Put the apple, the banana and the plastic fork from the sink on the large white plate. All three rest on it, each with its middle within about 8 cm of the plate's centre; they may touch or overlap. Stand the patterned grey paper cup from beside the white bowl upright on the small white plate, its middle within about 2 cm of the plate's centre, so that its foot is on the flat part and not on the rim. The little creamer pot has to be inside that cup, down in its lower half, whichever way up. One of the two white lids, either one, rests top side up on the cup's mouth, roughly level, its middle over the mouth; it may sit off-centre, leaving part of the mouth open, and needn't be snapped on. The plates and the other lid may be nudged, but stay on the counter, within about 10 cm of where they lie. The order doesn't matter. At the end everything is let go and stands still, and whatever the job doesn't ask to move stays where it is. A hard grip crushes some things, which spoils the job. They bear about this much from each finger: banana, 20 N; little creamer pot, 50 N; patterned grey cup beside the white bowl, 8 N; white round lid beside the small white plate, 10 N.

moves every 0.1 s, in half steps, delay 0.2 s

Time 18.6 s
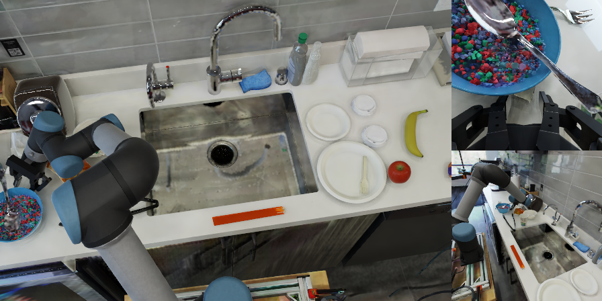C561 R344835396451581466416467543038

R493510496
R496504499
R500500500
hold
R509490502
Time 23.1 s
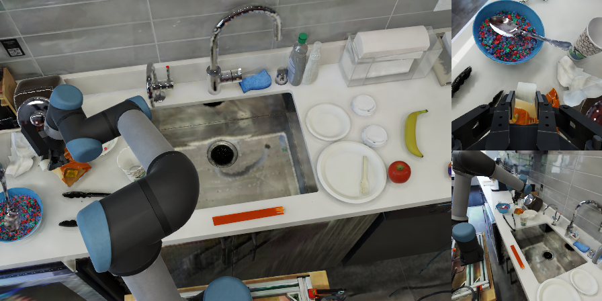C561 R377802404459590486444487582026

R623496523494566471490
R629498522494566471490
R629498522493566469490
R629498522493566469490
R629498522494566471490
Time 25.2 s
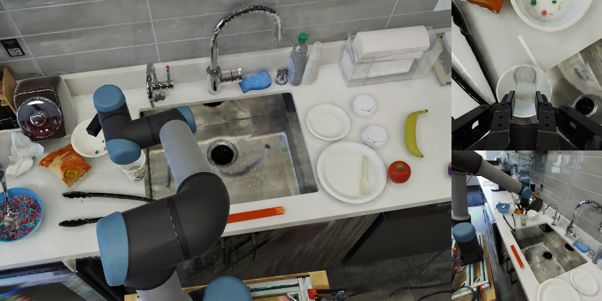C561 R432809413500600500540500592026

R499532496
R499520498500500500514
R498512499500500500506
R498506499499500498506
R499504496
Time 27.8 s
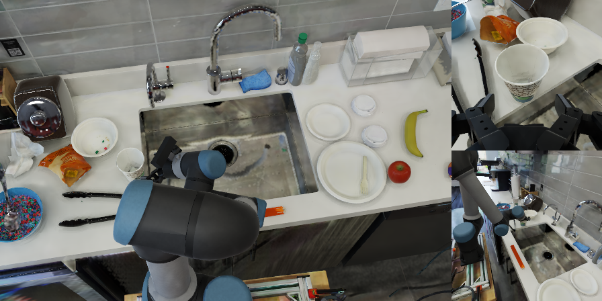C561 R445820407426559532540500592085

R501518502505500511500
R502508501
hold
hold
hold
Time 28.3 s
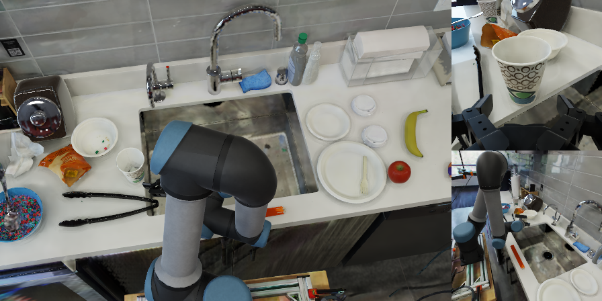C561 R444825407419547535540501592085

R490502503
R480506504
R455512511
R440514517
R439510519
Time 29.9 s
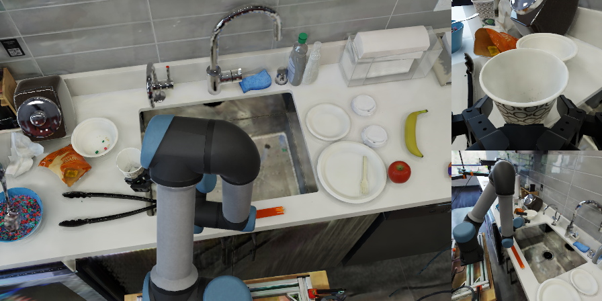C561 R430828412419547535540501592085

R500500500500500500488
hold
R500488500
R500478500
R500462500
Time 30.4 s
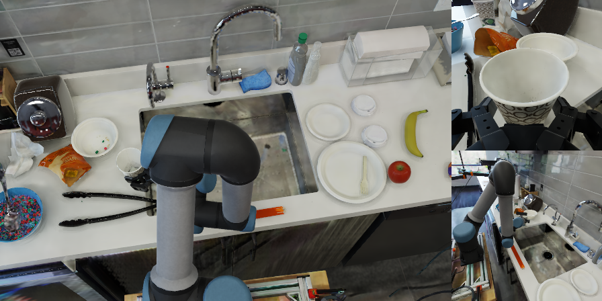C561 R430827412419547535540501592072

R500456500
R500430500
R500412500
R499420498
R499444498
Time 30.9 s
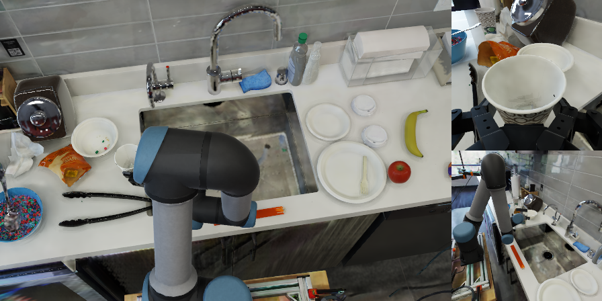C561 R430817412419547535540501592072

R500474500
R500488500
hold
hold
R514498506500504500500
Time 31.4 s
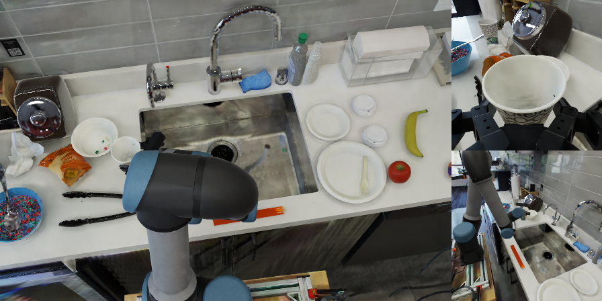C561 R430808412419547535540501592072

R530498512500508500500
R570496526500520500500
R600496536500530500500
R630494548500538500500
R639496552500542500500
R646496554502542499500
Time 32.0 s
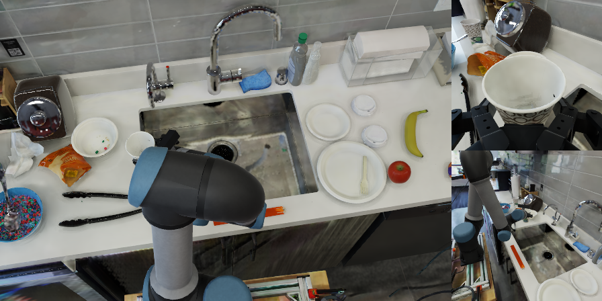C561 R443807417425547546552501585072

R646498552500544500500
R647500550500542500500
R647500548498542501500
R647502550500542500500
R647504550500544500500
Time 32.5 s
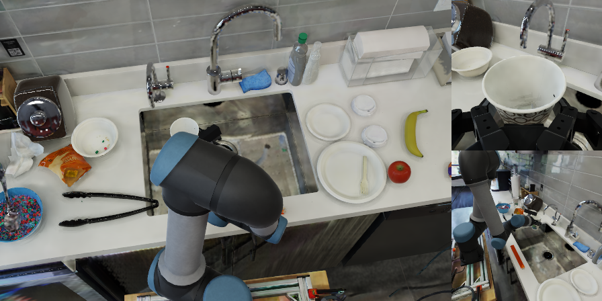C561 R476807429444547568577500563072

R649506549500544500500
R650506547500542500500
R650506547500542500500
R650510545500542500500
R650510545500544500500
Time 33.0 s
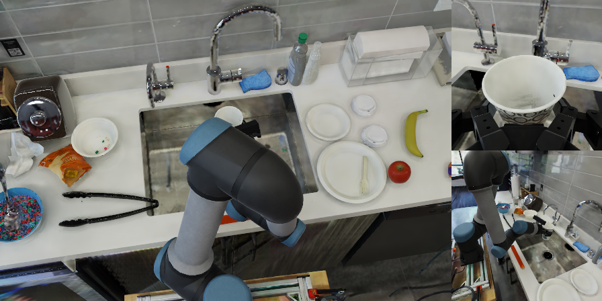C561 R513808442473547584595500531072

R650512545500544500500
R649512543500544500500
R649514543500542500500
R651514540500542500500
R651516540500542500500
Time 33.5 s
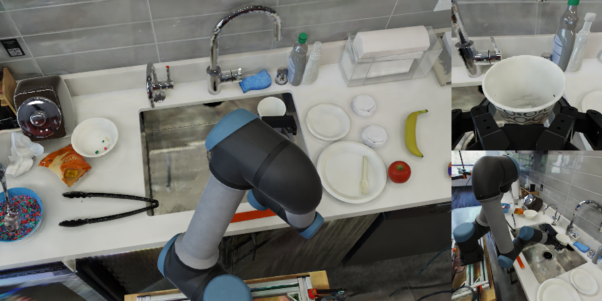C561 R547810452503548588600500497072

R650518539500542500500
R650520539500542500500
R641518535500540500500
R633518531500538500500
R595514521500528500500
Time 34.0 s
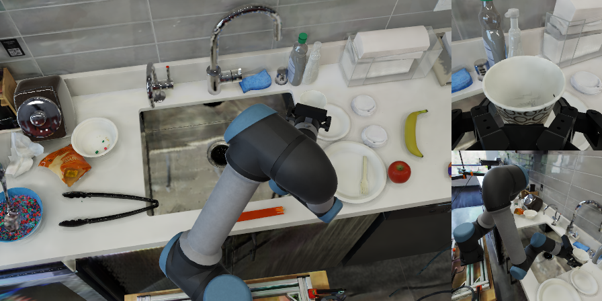C561 R577814460528548583595500468072

R566512513500520500500
R528506504500508500500
R513504503
hold
hold
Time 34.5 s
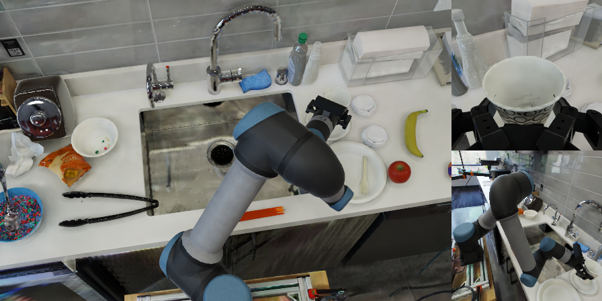C561 R594816464543547577588500452072

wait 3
R502516499
R500534500
R500546500
R500546500
R500538500
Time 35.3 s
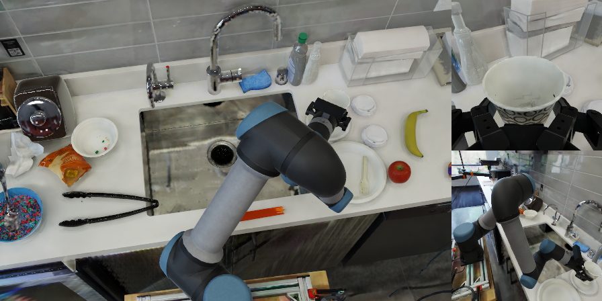C561 R594820464542548577588500452072

R500532500
R500516500500500500513
R501506502500500500513
R501498502500500500512
hold
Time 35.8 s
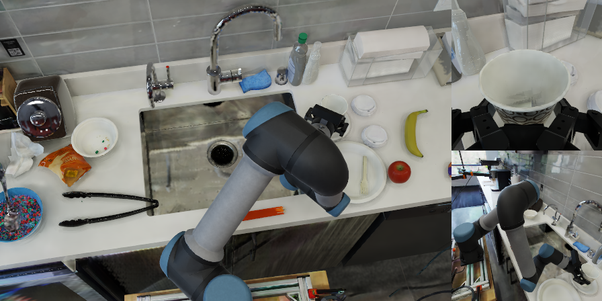C561 R594828464542548577588500452084

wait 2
R492496488
R485494475
R471486448
R461480430
R467472436497502503500
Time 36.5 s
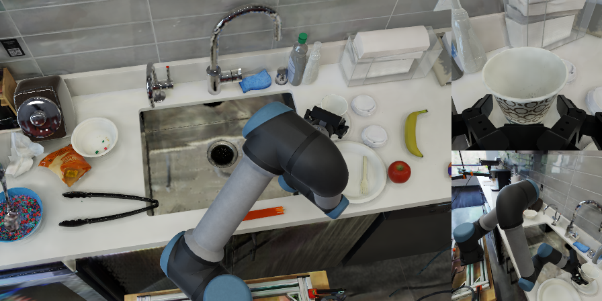C561 R593827461542548577588500452085

R480466458491506507500
R492442477474514518500
R493424483460522526500
R506416500454524530500
R521424515458524527500
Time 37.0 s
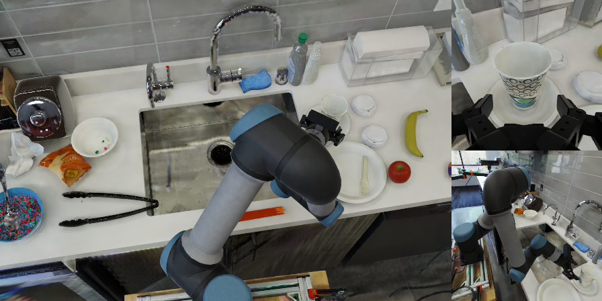C561 R587818450542563565584501445085

R532448524470524525500
R532466524480526524500
R553486541484538532500
R575492558480548539500
R596502575475556544500
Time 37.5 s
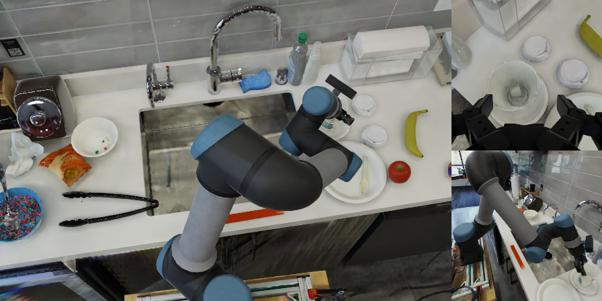C561 R595807455536585539569503428085

R604508581475556544500
R606512580475556544500
R602512575477554544500
R576516555479546537500
R555522539482540532500
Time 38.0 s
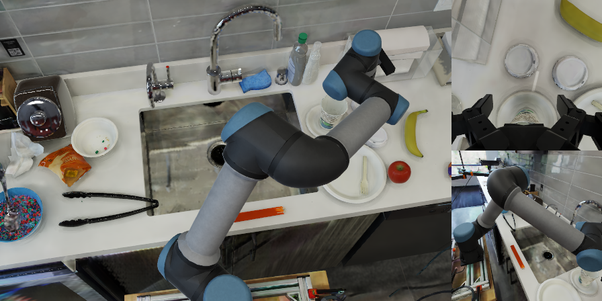C561 R615807471516598511534505406085

R537538527489524520500
R536554525496512509500
R526584518
R515602510
R505588503
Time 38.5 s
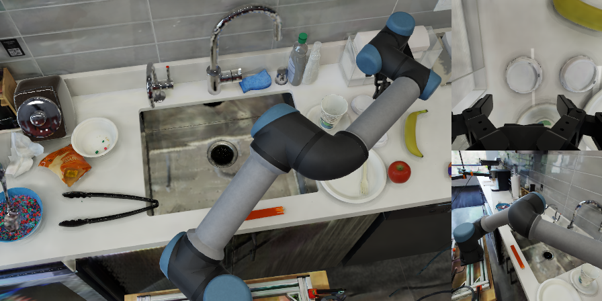C561 R627817480500600500511500401085

R502562499
R501530498
R501518498
R499508498
R499506498
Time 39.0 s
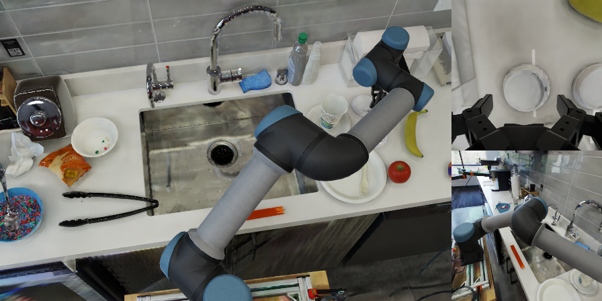C561 R628829481500600500511500401085

R499506498
R499504498
R499504498
hold
hold
hold
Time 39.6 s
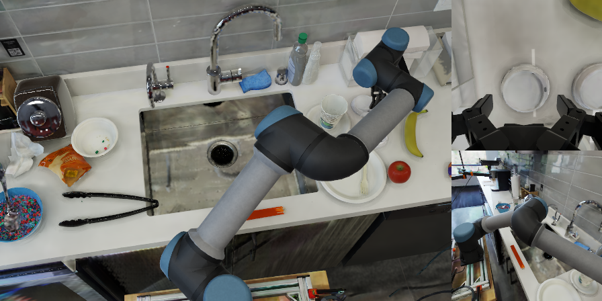C561 R628829480500600500511500401085

hold
R498514499
R493530498
R493544498
R496548499
R496542501
R496532501
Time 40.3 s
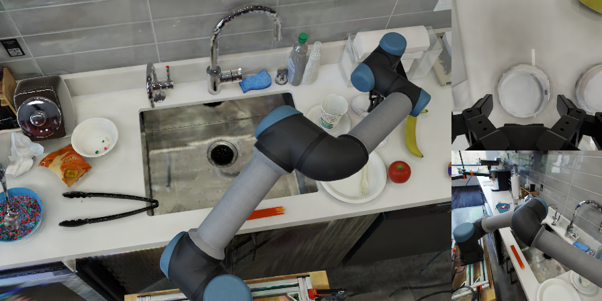C561 R628836480500600500511500401085

R496518501
R499508502
hold
hold
hold
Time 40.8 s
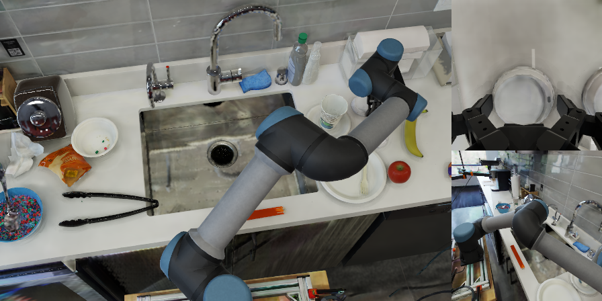C561 R628840480500600500511500401085

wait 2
R498500501500500500494
R498500501500500500494
R498500501500500500494
hold
R498488501
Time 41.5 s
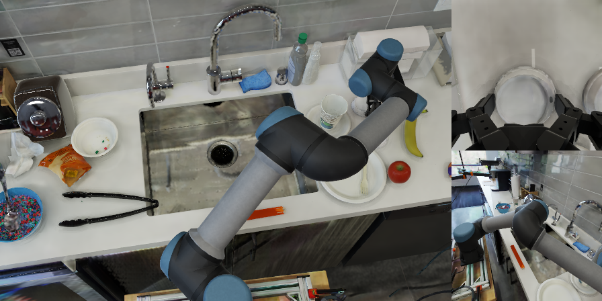C561 R627840480500600500511500401079

R498478501
R499458502
R499442502
R492408500
R486384494
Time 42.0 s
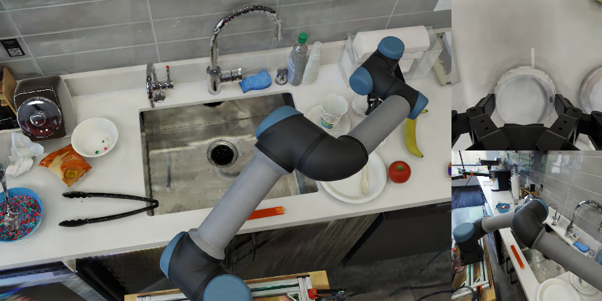C561 R627837480499600499511499401079

R474378491
R469388486
R472420489
R481442491
R491472496
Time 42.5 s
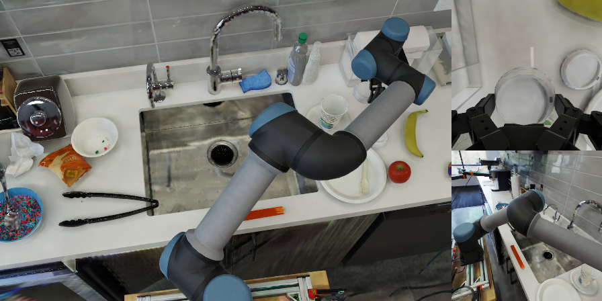C561 R623815478499600499511500401079

R493482498
R498492501
R498492501
R498492501
R498492501
R500494500
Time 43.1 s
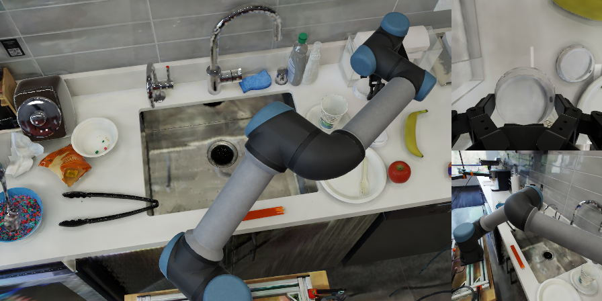C561 R621811477499600500511500401079

hold
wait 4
R488490495
R478480490
R452464476
R434456465
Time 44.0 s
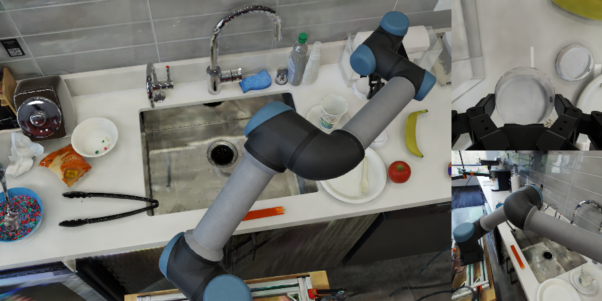C561 R619809476500600500511500401079

R415464456500478500500
R410478453500456500500
R415494456500446500500
R423500462500452500500
R445518474500470500500
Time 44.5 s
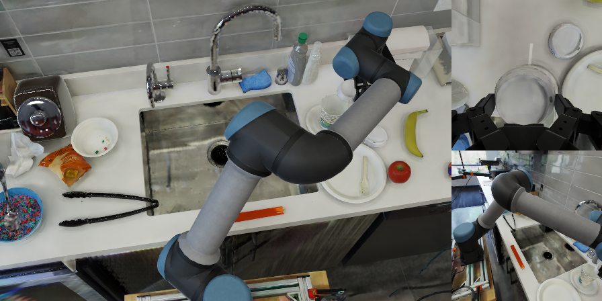C561 R603802467499600500527500404079

R459532480500484500500
R480538489
R490536494
R498528501
R498528501
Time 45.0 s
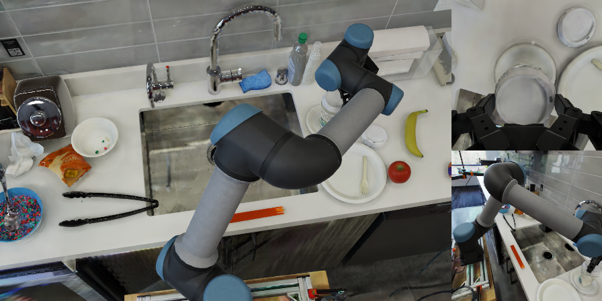C561 R593807462500600500544500410079

R498518501498500501506
R498514499498500501506
R498510499498500501506
R500510500
R500508500
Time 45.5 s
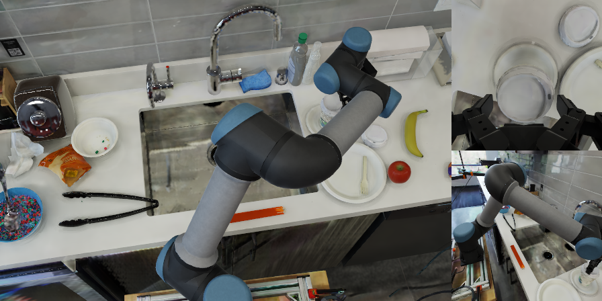C561 R593810462500600500544500410084

R500506500
R500504500
hold
hold
hold
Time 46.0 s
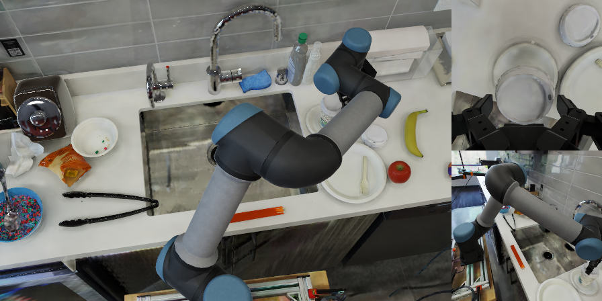C561 R593811462500600499544500410085

hold
R500486500
R500472500
R516454498
R532442495
R543454492502486499500
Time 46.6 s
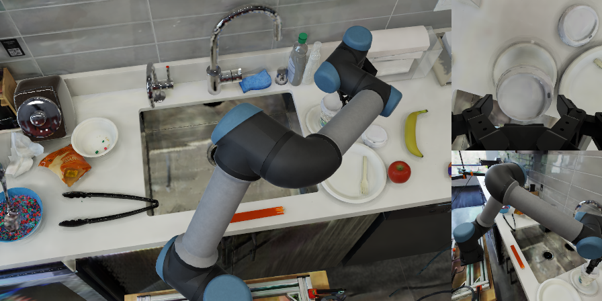C561 R593808462499600499544499410085

R543472490502472499500
R566490483502458499500
R592496480500454500500
R621500474500446500500
R633502471500442500500
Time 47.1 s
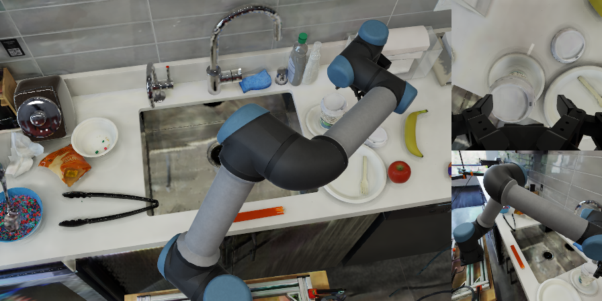C561 R606802459500600499563500423085

R642506466500436500500
R642510466500434500500
R627522470500438500461
R611530475500442500461
R603554475500466500463
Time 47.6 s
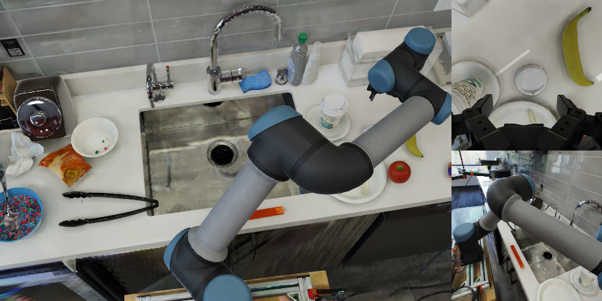C561 R634803454500600499591500458084

R607572474500486500477
R593588476500502500492
R578590480
R550568486
R537546490
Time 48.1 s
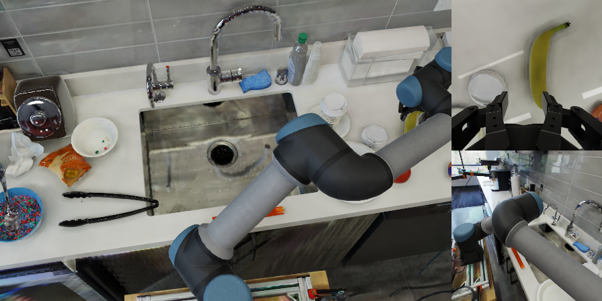C561 R657820449500600499597500477046

R517520495
R511508495
R505500496
R505500496
R503500497
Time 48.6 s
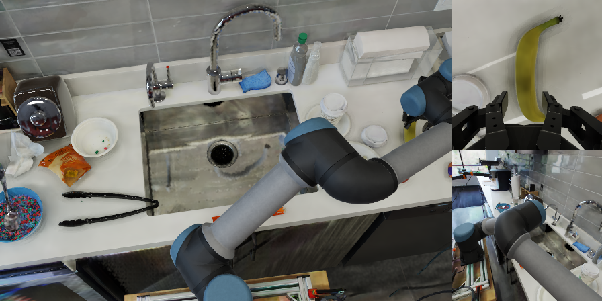C561 R662826448500600499597500477046

R503498497
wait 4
R502506508500498500500
R502514514500496500500
R502538520500494500500
R498556521500494500500
R498558515
R496548507
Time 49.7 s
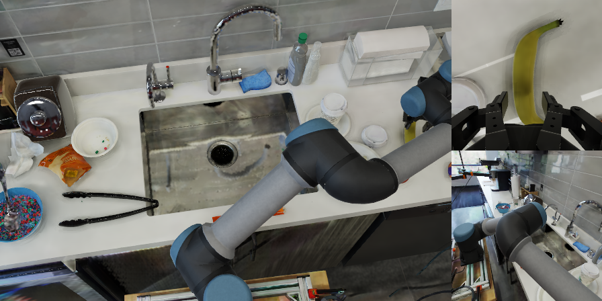C561 R662829449500600499598500479046

R497536503
R495534504
R497522503
R494514502
R494508502
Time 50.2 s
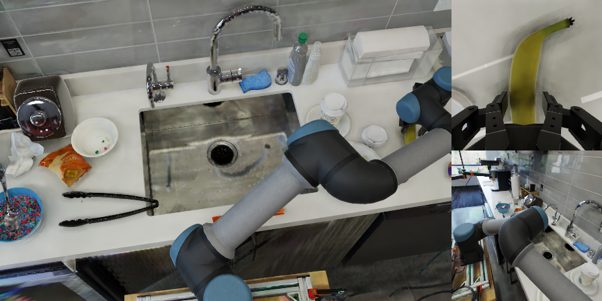C561 R663838451501600500598499480046

R494506502
R497502503
R497504503
R497502503
hold
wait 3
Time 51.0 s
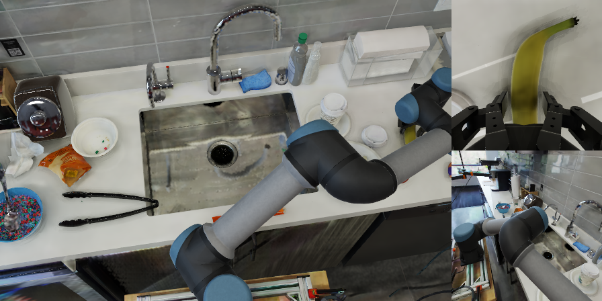C561 R662839451500600500598499480046

R500502500501500502486
R500502500501500502486
R500500500500500500487
hold
R502486499
R502474499
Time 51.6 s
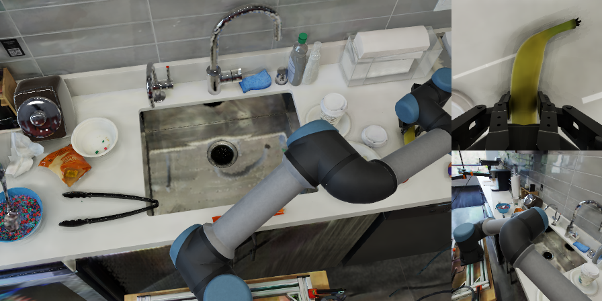C561 R662839451500600499598500480032

R502442499
R502418499
R502418499
R502436501
R504462501
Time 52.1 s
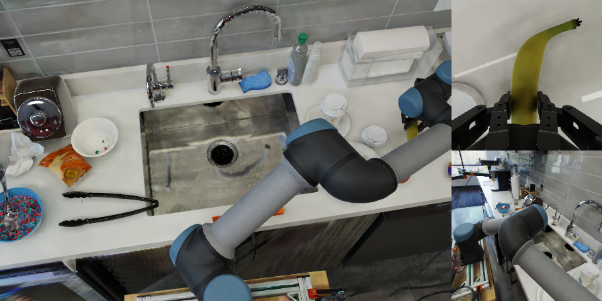C561 R662829451499600499598500480032

R504476501
R502486501
R502488501
R504488501
R502488501
R502492499
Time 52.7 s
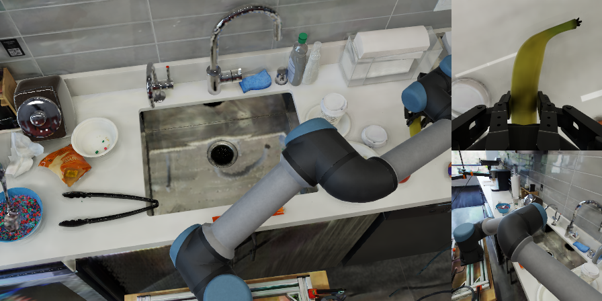C561 R662825451500600499598500480032

R502496499
hold
hold
hold
hold
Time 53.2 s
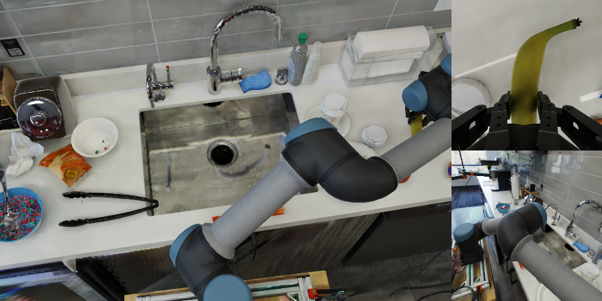C561 R662824451500600500598500480032

R488494493
R475484486
R441466467
R413456456
R382464442
R372480437500502500500
